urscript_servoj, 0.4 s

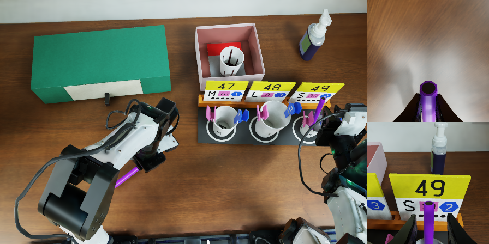R joints -35 65 19 27 -29 -12, 322 -371 161, 96 -7 -29, -6 -100 4, 25. L joints -31 104 64 -64 -6 24, 229 137 39, -16 22 -96, -80 -59 0, 12. Camera 26 38 897, 35 -2 -93, -4 -100 1
servoj([-0.6075, 1.1390, 0.3266, 0.4650, -0.5102, -0.2060]) # right
rq_move(190) # right
servoj([-0.5337, 1.8185, 1.1170, -1.1120, -0.1068, 0.4211]) # left
rq_move(223) # left

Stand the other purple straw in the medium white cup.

rq_move(187) # right
servoj([-0.5359, 1.7801, 1.1264, -1.1255, -0.0982, 0.3955]) # left
rq_move(237) # left
